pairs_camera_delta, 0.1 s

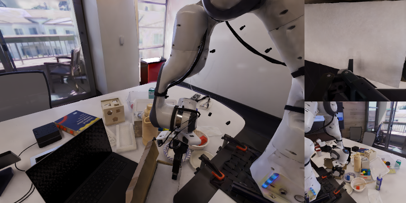R 105 329 674, -14 98 10, 28 -6 96, 74. Camera 662, 2 -88 -48

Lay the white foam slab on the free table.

position x=+2 y=+1 z=+2 rotation rx=+0.1 ry=+0.1 rz=-0.1 grip=-1
